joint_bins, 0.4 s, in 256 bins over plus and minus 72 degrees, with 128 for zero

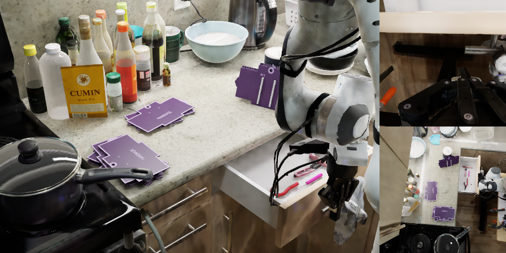R joints 2 27 -29 -152 54 159 102, 263 -203 -67, -11 13 -99, 1 -99 -13, 1. Camera -243 638 764, 66 -52 -54, -62 -78 0

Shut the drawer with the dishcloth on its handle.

130 130 127 132 126 126 132 0
